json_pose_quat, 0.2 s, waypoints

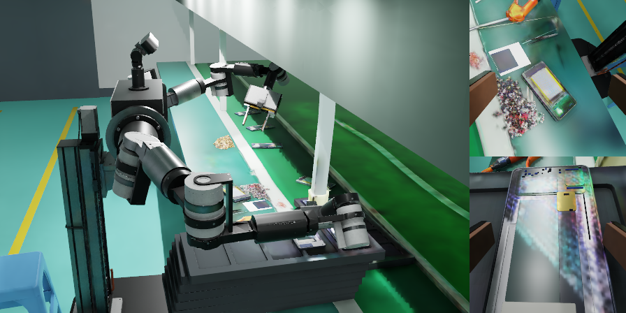R 454 -533 200, -10 76 -64, 99 9 -6, 74. L 443 217 279, -42 -57 -71, -90 36 24, 74. Camera 84 -1769 878, 13 93 -34, 99 -14 0
{"right": {"position": [0.454, -0.533, 0.200], "rotation": [0.331, -0.621, -0.658, -0.267], "gripper": 0.074}, "left": {"position": [0.443, 0.217, 0.279], "rotation": [0.365, 0.556, -0.739, 0.109], "gripper": 0.074}}

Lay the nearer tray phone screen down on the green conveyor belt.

{"right": {"position": [0.453, -0.532, 0.200]}}
